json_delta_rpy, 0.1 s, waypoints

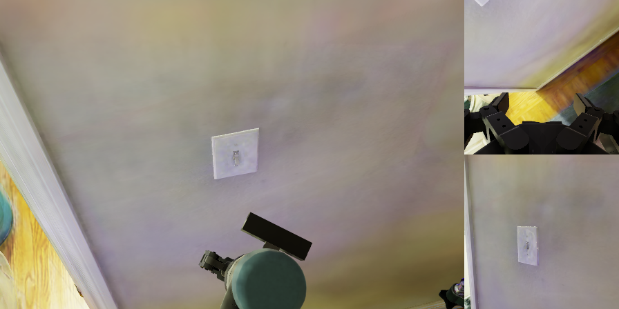R 483 -43 302, 41 4 -91, -45 -86 -24, 85. Camera 154 7 1091, 59 -5 -81, -9 -100 0

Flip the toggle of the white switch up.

{"arm": {"position": {"x": 64.7, "y": -19.2, "z": -11.3}, "rotation": {"roll": -3.1, "pitch": -10.6, "yaw": 6.9}}}
